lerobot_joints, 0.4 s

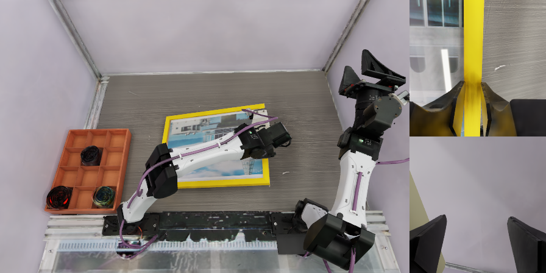R joints -28 57 53 17 -12 100, 344 -401 446, 94 -25 22, 25 7 -97, 71. L joints -70 126 119 -53 -25 -66, 225 -179 153, 56 -28 -78, -5 -95 30, 20. Camera -172 15 954, 50 2 -87, -1 -100 -2
{"right_j1.pos": -27.5, "right_j2.pos": 56.6, "right_j3.pos": 53.3, "right_j4.pos": 16.6, "right_j5.pos": -11.7, "right_j6.pos": 100.1, "right_grip.pos": 81, "left_j1.pos": -70.3, "left_j2.pos": 125.6, "left_j3.pos": 119.1, "left_j4.pos": -53.4, "left_j5.pos": -25.5, "left_j6.pos": -65.5, "left_grip.pos": 23}

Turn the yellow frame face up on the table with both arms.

{"right_j1.pos": -28.2, "right_j2.pos": 57.7, "right_j3.pos": 54.0, "right_j4.pos": 11.0, "right_j5.pos": -7.8, "right_j6.pos": 98.6, "right_grip.pos": 79, "left_j1.pos": -69.8, "left_j2.pos": 135.2, "left_j3.pos": 122.1, "left_j4.pos": -55.0, "left_j5.pos": -34.6, "left_j6.pos": -66.1, "left_grip.pos": 0}
